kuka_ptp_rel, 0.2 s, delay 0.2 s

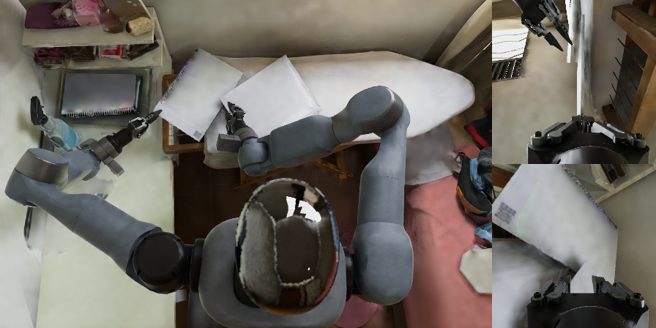R joints 31 84 -98 101 81 -31 55, 531 133 126, 77 32 -55, 62 -20 76, 31. L joints 161 27 -58 -67 22 -14 -76, 504 362 121, 71 -70 -7, 6 15 -99, 4. Camera -34 53 1270, 31 1 -95, 6 -100 1

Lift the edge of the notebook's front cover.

R: PTP_REL {A1 0.77, A2 0.49, A3 -0.19, A4 0.81, A5 1.42, A6 0.32, A7 0.92}
R: GRIP(30.3)
L: PTP_REL {A1 -0.75, A2 -0.49, A3 0.19, A4 -1.04, A5 0.31, A6 0.31, A7 0.55}
L: GRIP(0.0)
